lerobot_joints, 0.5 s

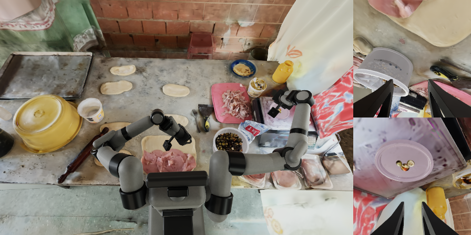R joints -34 76 -1 -75 -55 -61 -58, 455 -607 226, 33 -36 -87, 74 67 0, 20. L joints -42 36 -46 -131 -78 -73 -35, 297 -74 149, 3 -53 -85, 87 43 -24, 41. Camera -133 16 1102, 51 -3 -86, -5 -100 1
{"right_j1.pos": -33.5, "right_j2.pos": 75.9, "right_j3.pos": -1.5, "right_j4.pos": -74.9, "right_j5.pos": -55.3, "right_j6.pos": -61.2, "right_j7.pos": -57.8, "right_grip.pos": 23, "left_j1.pos": -41.5, "left_j2.pos": 36.1, "left_j3.pos": -46.4, "left_j4.pos": -131.5, "left_j5.pos": -77.7, "left_j6.pos": -73.5, "left_j7.pos": -35.2, "left_grip.pos": 46}

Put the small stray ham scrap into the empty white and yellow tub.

{"right_j1.pos": -33.5, "right_j2.pos": 75.9, "right_j3.pos": -1.5, "right_j4.pos": -74.9, "right_j5.pos": -55.3, "right_j6.pos": -61.2, "right_j7.pos": -57.8, "right_grip.pos": 24, "left_j1.pos": -48.0, "left_j2.pos": 24.3, "left_j3.pos": -60.1, "left_j4.pos": -122.8, "left_j5.pos": -81.9, "left_j6.pos": -71.8, "left_j7.pos": -42.9, "left_grip.pos": 46}
